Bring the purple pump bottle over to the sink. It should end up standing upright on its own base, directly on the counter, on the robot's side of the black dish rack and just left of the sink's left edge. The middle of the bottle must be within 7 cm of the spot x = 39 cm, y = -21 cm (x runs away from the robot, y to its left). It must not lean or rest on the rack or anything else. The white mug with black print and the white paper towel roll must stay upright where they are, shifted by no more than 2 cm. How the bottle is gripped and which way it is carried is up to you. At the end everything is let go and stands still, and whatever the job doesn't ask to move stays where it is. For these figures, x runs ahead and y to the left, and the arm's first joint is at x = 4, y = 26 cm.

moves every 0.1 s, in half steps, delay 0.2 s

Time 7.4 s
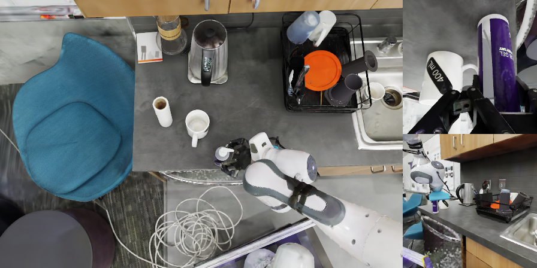C576 R518758293433571523468500405048e606647199

R504478501
R527460507e478482447
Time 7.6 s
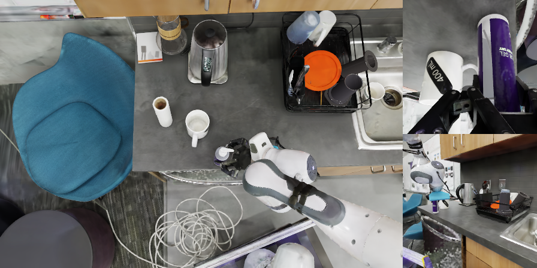C576 R517758293433571523468501405048e606646199

R549446510e473480425
R595440523496506501490
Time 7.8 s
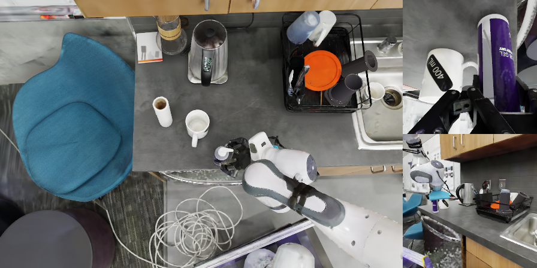C576 R517756294433571524468502405048e605646197

R634442535496508499490
R663458542494512499490
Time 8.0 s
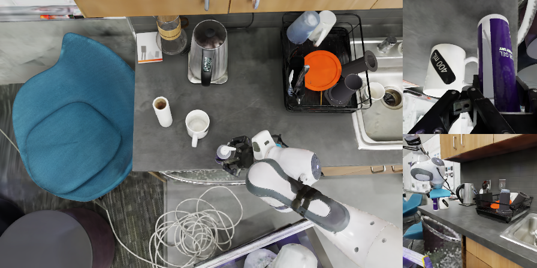C576 R521751295433570524468502405048e604645191

R675472541494514499490
R678488538495518497490
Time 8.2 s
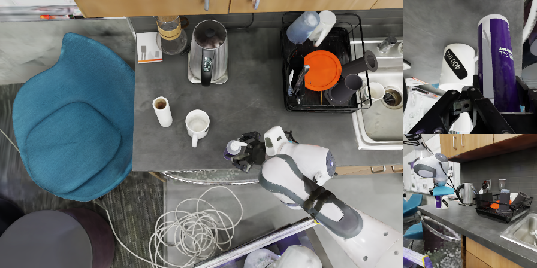C576 R532747299433570527464502407048e603644185

R679502534495518497490
R678510530495522497490
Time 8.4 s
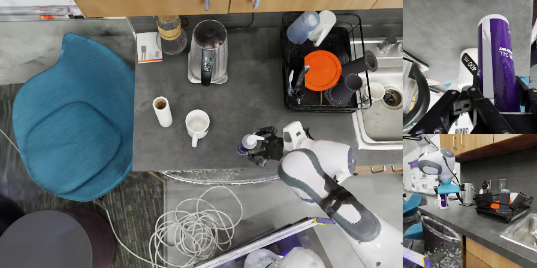C576 R545744303435569531459502409048e602644181

R681514528493526496490
R682512522493532496490
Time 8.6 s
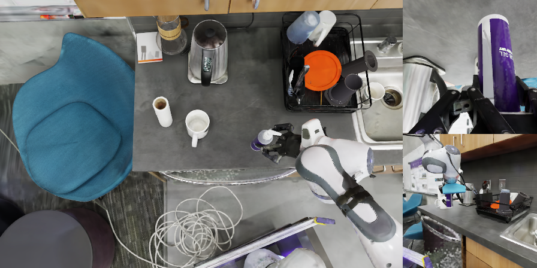C576 R558744306437569535453502412048e602644180

R683510518493536496490
R684508514495540497490
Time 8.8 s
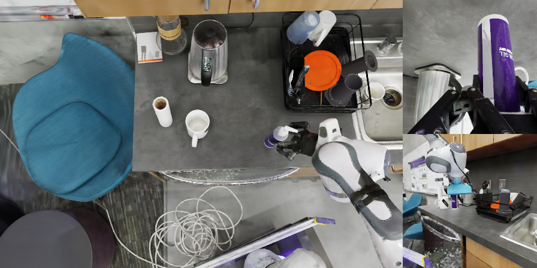C576 R572745309440569541444501417048e602644180

R684506514494542499490
R685508517494544499490
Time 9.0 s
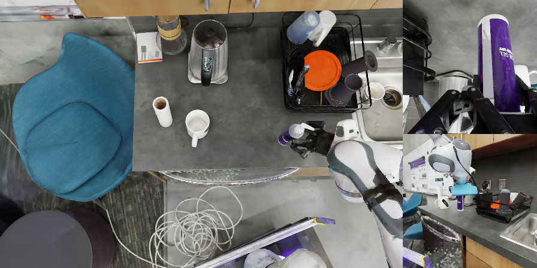C576 R585745311445570546436501423048e602644179

R684510521494548499490
R672520528494542499490e525512531
